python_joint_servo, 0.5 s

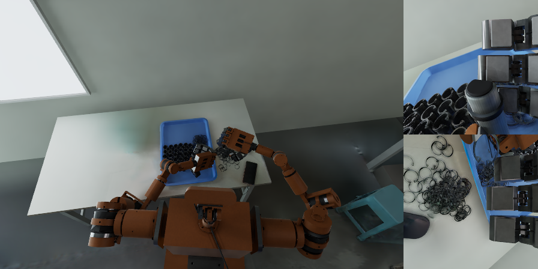R joints 146 -57 -132 -92 -65 -36 112, 511 -119 236, 13 -9 -99, -95 -30 -10, 34, tips -132 -54 130, -138 -98 127, -109 -120 126, -87 -145 113. L joints -104 -88 -63 91 -39 -50 -70, 544 114 81, 58 77 -28, 82 -54 20, 17, tips -136 64 124, -126 98 122, -88 110 116, -65 133 105. Camera -166 12 1399, 56 4 -83, 6 -100 0
right.servo_j([2.546, -1.000, -2.306, -1.598, -1.134, -0.630, 1.959])
right.gripper.move(0.034)
right.move_thumb(-0.132, -0.054, 0.130)
right.move_index(-0.138, -0.098, 0.127)
right.move_middle(-0.109, -0.120, 0.126)
right.move_ring(-0.087, -0.145, 0.113)
left.servo_j([-1.821, -1.529, -1.096, 1.591, -0.674, -0.880, -1.225])
left.gripper.move(0.017)
left.move_thumb(-0.136, 0.064, 0.124)
left.move_index(-0.126, 0.098, 0.122)
left.move_middle(-0.088, 0.110, 0.116)
left.move_ring(-0.065, 0.133, 0.105)

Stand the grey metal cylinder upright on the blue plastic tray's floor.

right.gripper.move(0.033)
right.move_middle(-0.109, -0.121, 0.126)
left.servo_j([-1.820, -1.528, -1.094, 1.586, -0.677, -0.868, -1.213])
left.gripper.move(0.016)
